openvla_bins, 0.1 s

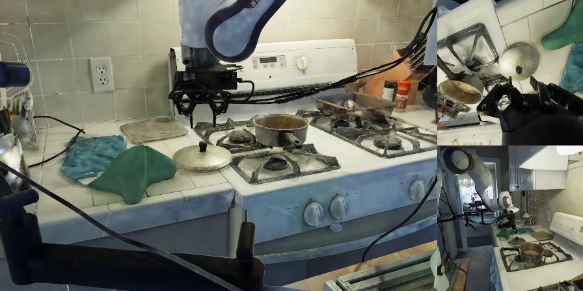R -40 -56 910, 0 80 60, -100 4 -5, 53. Camera 395, 0 -93 -37

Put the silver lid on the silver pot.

128 135 132 128 128 128 153
